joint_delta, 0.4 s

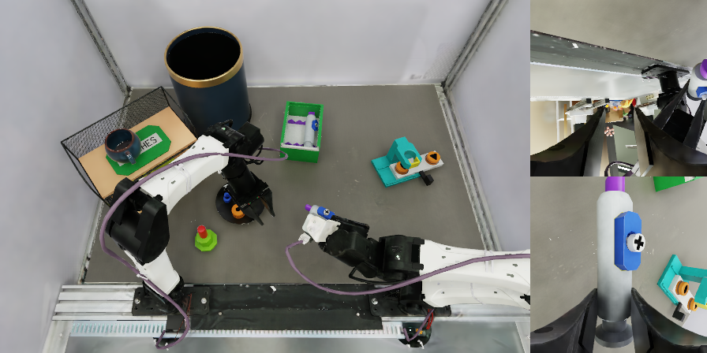R joints 75 51 31 -30 40 -14, 162 -134 126, 73 32 -61, 68 -39 62, 32. L joints -35 98 81 -76 26 -68, 179 60 160, -29 -34 -89, 58 -81 12, 31. Camera -157 31 965, 48 3 -87, 1 -100 -3

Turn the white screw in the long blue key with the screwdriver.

R500500500500500500468 L552399410512376613506
